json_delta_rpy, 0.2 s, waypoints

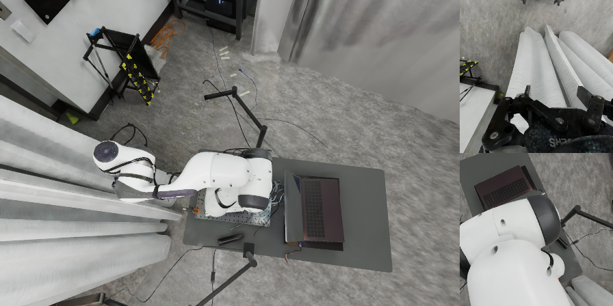R -2 410 1259, -2 27 -96, -100 -2 1, 88. Camera -161 -72 2228, 30 4 -95, 12 -99 0

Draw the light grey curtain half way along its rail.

{"arm": {"position": {"x": 16.5, "y": -0.5, "z": 23.3}, "rotation": {"roll": 8.4, "pitch": 0.1, "yaw": 1.0}}}
